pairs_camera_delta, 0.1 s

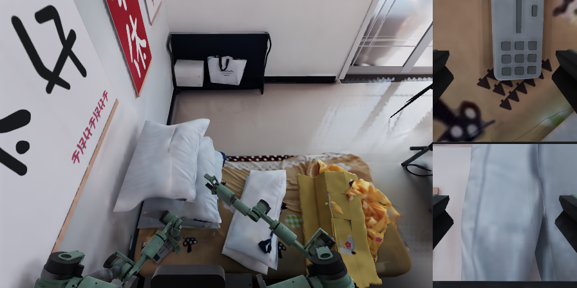R -59 200 1291, -73 -48 49, 4 68 73, 74. L -291 635 1435, -27 65 71, -73 -62 29, 71. Camera 1609, 0 -65 -76

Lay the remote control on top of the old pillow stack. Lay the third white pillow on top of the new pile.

R: position x=-22 y=-15 z=+13 rotation rx=+0.1 ry=-0.4 rz=-0.2 grip=+1 | L: position x=-23 y=+13 z=+22 rotation rx=+0.1 ry=-0.7 rz=-0.5 grip=+3
